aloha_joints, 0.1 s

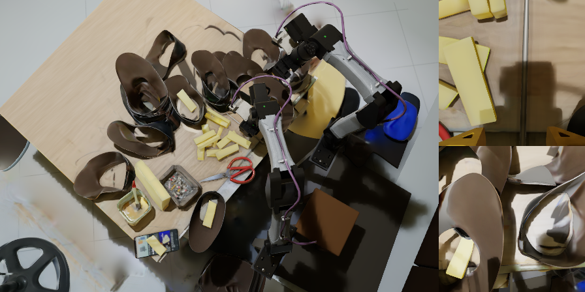R joints -18 83 85 -74 -2 -6, 289 -324 218, 31 -7 -95, -22 -98 0, 92. L joints -50 121 105 -65 -8 -41, 301 -98 98, 21 -3 -98, -16 -99 0, 33. Camera 199 292 1251, 13 -22 -97, -86 -51 0
[-0.879, 2.108, 1.839, -1.142, -0.140, -0.713, 0.35, -0.322, 1.450, 1.486, -1.290, -0.028, -0.101, 0.99]

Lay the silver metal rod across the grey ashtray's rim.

[-0.880, 2.110, 1.835, -1.134, -0.136, -0.702, 0.34, -0.324, 1.446, 1.482, -1.296, -0.032, -0.106, 1.00]
